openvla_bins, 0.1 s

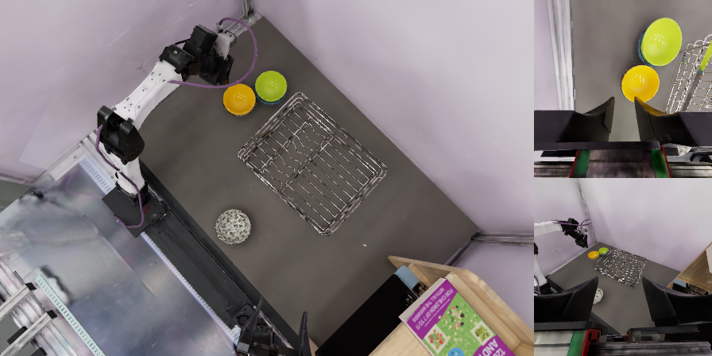R 32 268 692, 27 -95 15, 96 27 -4, 89. L -146 -324 1109, 40 -20 89, 80 55 -24, 38. Camera 1199, 0 -16 -99

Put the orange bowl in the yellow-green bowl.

128 128 128 128 128 128 255 128 128 128 128 128 128 111
